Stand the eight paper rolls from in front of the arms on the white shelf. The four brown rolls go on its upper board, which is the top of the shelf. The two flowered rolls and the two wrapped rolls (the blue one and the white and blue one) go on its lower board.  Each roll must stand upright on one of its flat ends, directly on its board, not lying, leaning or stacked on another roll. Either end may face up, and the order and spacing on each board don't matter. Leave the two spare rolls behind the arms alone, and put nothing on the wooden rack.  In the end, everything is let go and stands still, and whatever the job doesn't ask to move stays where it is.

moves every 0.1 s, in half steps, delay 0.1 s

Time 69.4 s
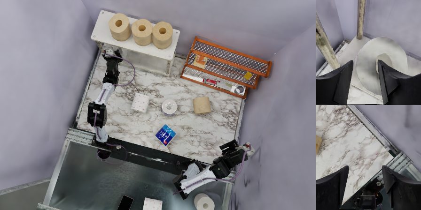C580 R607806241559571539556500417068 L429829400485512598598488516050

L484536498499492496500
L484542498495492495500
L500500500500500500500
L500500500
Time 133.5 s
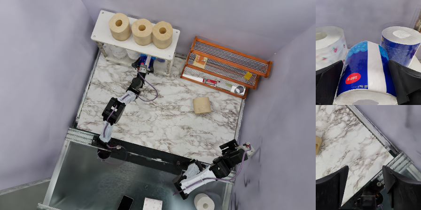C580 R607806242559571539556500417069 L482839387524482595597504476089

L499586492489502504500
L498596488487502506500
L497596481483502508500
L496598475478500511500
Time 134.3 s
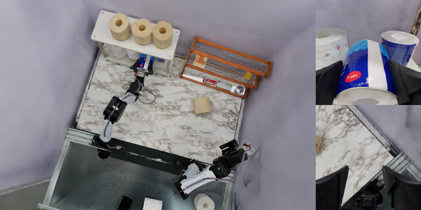C580 R607806242559571539556500417069 L480839383524471593597500475090

L490562458469496516500
L494560473472496514500
L498556486476496513500
L500554488478496513500
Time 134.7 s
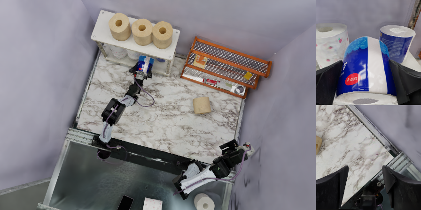C580 R607806242559571539556500417069 L479840379526475593597501474090

L500554488478496513500
L500554488478496513500
L499554490478496513500
L501552494480498511500
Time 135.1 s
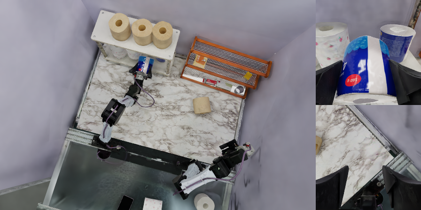C580 R607806242559571539556500417069 L479840378525476594597501475090

L500550498482500512500
L500548500484500510500
L500548500484500510500
L500548500484500510500
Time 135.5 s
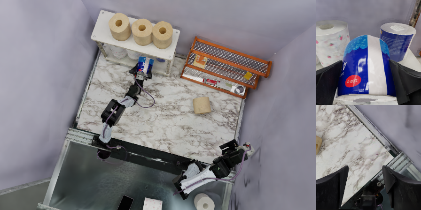C580 R607806242559571539556500417069 L479841377524478595597501476090

L500548500484500510500
L500548500484500510500
L500548500484500510500
L500548500484502510500
L500548500484502510500
L502548500484502510500
L500548500484500510500
L500500500500500500500
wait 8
L500502500500500500479
L500502500500500500479
L500502500500500500482
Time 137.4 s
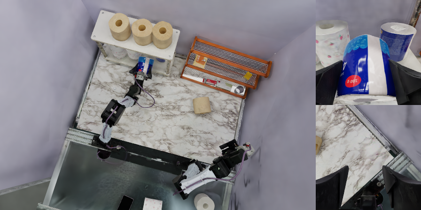C580 R607806242559571539556500417069 L479841377524478595597501476088

L500500500500500500483
L500500500500500500483
L500500500500500500483
L499484504506498501490
L501468506512496500490
L502454512518494501490
L505438519524492500490
L511434538529490498490
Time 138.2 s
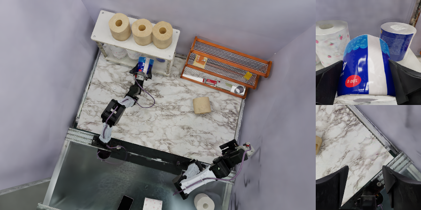C580 R607806242559571539556500417069 L479841377524478595597503477088

L512430556533488495490
L512430568536488491490
L512432568538488489490
L509436564536492489490
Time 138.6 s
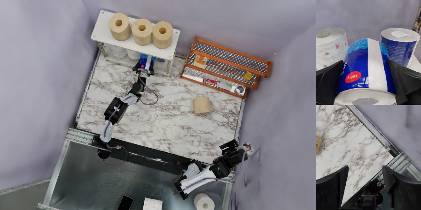C580 R607806242559571539556500417069 L483839384520472594598506481086

L503444563534492489485
L500450559530494490485
L496456556527496492485
L494462554527498492490
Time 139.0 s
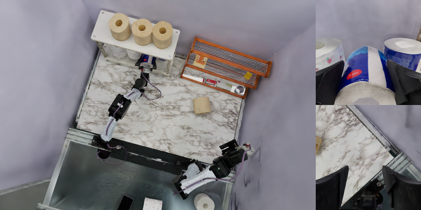C580 R607806242559571539556500417069 L486837393516463591599505484085

L494466552525498494490
L497472550523500495490
L498480544521502497490
L498490530518502499490
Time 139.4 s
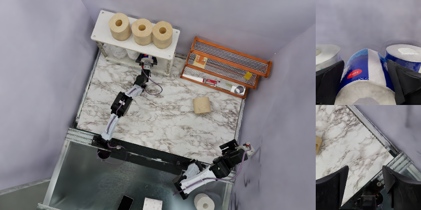C580 R607806242559571539556500417069 L486836401513456589599503487084

L497498520516504498490
L497508510512504500490
L497516506510504501490
L495516505508502501490
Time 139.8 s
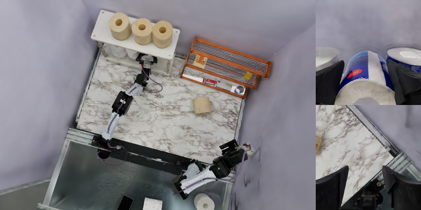C580 R607806242559571539556500417069 L486836403512452587599502487084

L497516506506502503490
L497516506
L497518506
L497518506
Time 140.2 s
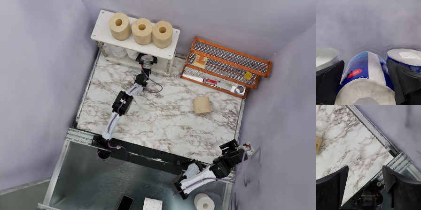C580 R607806242559571539556500417069 L486836403512450586599502487084

L497518506
L497518506
L497518506
L497520506
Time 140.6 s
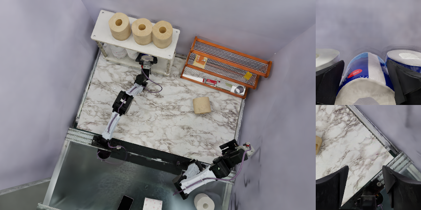C580 R607806242559571539556500417069 L486836403513448585599502486084

L497520506
L497518506
L497520506
L495520505
L498522512483500506514
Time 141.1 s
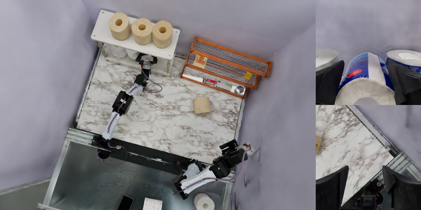C580 R607806242559571539556500417069 L487836403513448584599502486084

L499524518471500508506
L501526522458500512505
L500524524448500511500
L499518522446498510500
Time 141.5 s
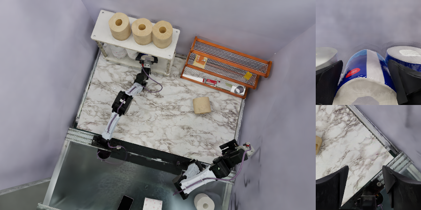C580 R607806242559571539556500417069 L487837404515456589599505485090

L497512518448498507500
L496508514451498505500
L496504512453498503500
L496504512453498503500
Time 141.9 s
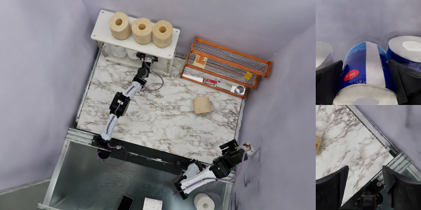C580 R607806242559571539556500417069 L488840407517478596598507484090

L494502511455496504500
L494496511457498504500
L495492509459498502500
L495484505472498500500
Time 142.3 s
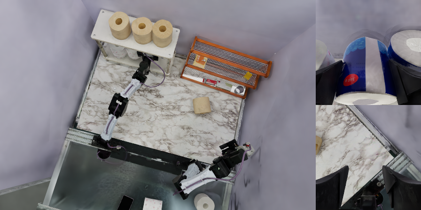C580 R607806242559571539556500417069 L488841410517498599598507483090

L495476503486498496500
L494478501495498495500
L496476501501498494500
L496474501503498494500
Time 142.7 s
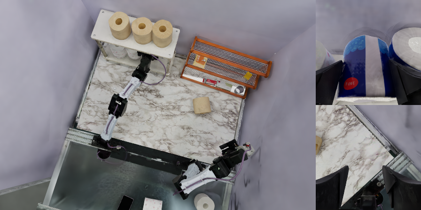C580 R607806242559571539556500417069 L488841411516508598598507483090

L496472501503498494500
L496472501503498494500
L496472501503500494500
L496472501503500494500
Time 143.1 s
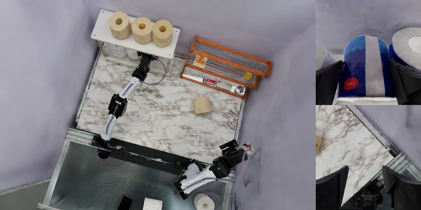C580 R607806242559571539556500417069 L488841411516508598598507483090

L496474501505500495500
L498474502505500495500
L498474502
L498476500
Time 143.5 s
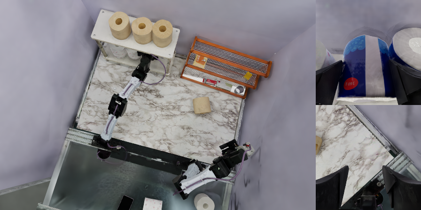C580 R607806242559571539556500417069 L488841411516508598598506483090

L498476500
L498480500
L500480500
L500480500
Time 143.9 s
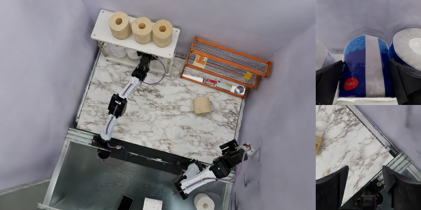C580 R607806242559571539556500417069 L488841411516509598598505483090

L500482500
L500482500
L500482500
L500482500
L500482500
L500482500
L500484502
L500484502
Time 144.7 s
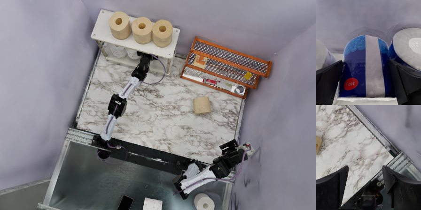C580 R607806242559571539556500417069 L488840411516509598598505483090

L502486502
L500484502
L500484502
L500486502
L500486502
L502486502
L500488502
L500488502
L500488502
L500488502
L500490502
L500490500
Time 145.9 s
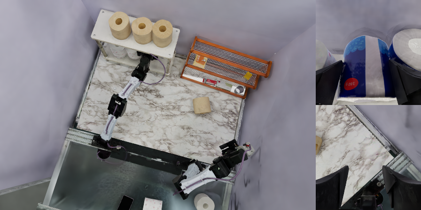C580 R607806242559571539556500417069 L488840411516509598598505483090

L500492500
L500494500
L500494500
hold
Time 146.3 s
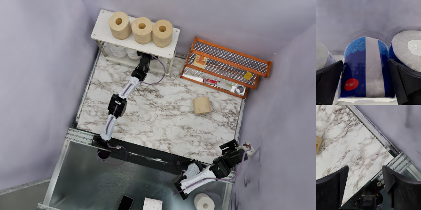C580 R607806242559571539556500417069 L488839411517508598598505483090

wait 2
L498490488506500499500
L496484475514498498500
L493486452514500498500
L495488437512500498500
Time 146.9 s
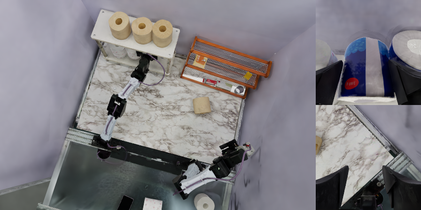C580 R607806242559571539556500417069 L487838409517505598598504483090

L495492426508500499500
L497494421
L501506427504498499493
L504516434504498499493
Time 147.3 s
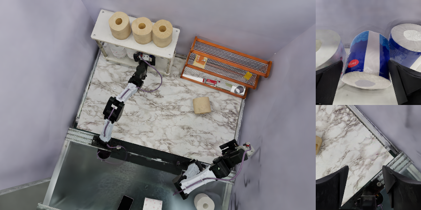C580 R607806242559571539556500417069 L483837398517502599598505483089

L506534460502498498484
L507550483500500500488
L511546510500500502491
L511546524
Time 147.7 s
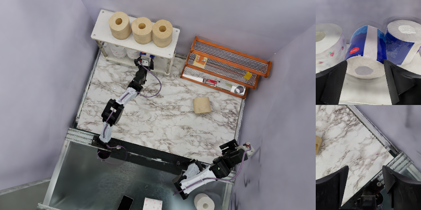C580 R607806242559571539556500417069 L483837392517498599599504483072

L515552535495500503500
L520554541493500505500
L517554547491500505500
L513558546489500506500
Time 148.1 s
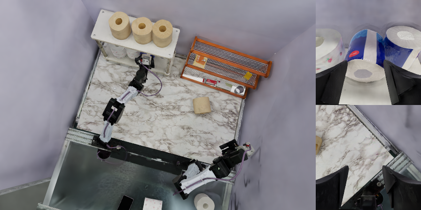C580 R607806242559571539556500417069 L484835395516495599599503484072

L509560536489500506500
L507564523489500506500
L508568513487502508500
L513570510487502508500
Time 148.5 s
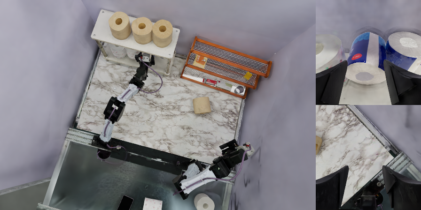C580 R607806242559571539556500417069 L484834399515494599599502485072

L513570510487504508500
L513568510487502508500
L511564508487502508500
L510558503487502506500
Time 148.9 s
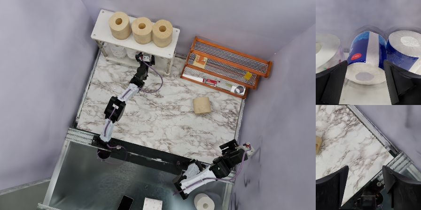C580 R607806242559571539556500417069 L485835400515494599599503485072

L506554499487504506500
L505550497487502506500
L505546495489502504500
L505544495489502504500
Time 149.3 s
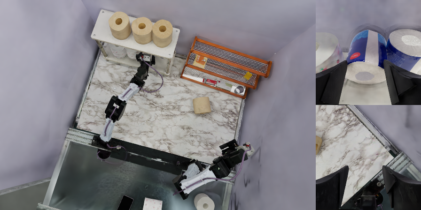C580 R607806242559571539556500417069 L485837401515495599599503485072

L503542494489502504500
L501540496489502504500
L501538496491502505500
L501534496492502503500
L503534496492502503500
L501534496492502503500
L501532496492500503500
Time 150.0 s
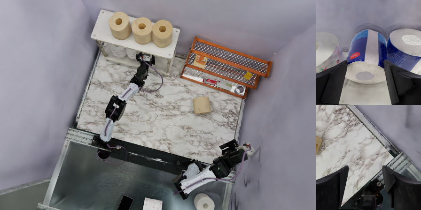C580 R607806242559571539556500417069 L485837401515495599599503485072

L501532496492500503500
L501532496492500503500
L501532496492500503500
L501532496492500503500
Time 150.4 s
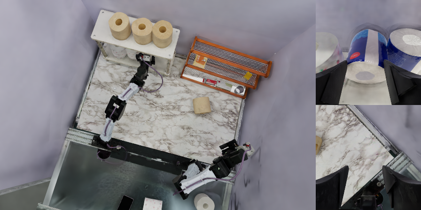C580 R607806242559571539556500417069 L485837401515495599599503485072

L501532496492500503500
L501532496492500503500
L501530496492500503500
L501530496492500503500
L501530496492500503500
L502528502492500503500
L503526508492500503500
L503512508500500502500
L501498504506500501500
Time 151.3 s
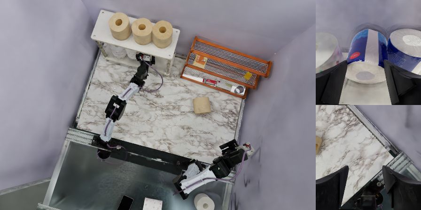C580 R607806242559571539556500417069 L485837402515495599599503485072

L500482498516500500500
L501466496524500500500
L502468502522500499500
L501470506518500499500
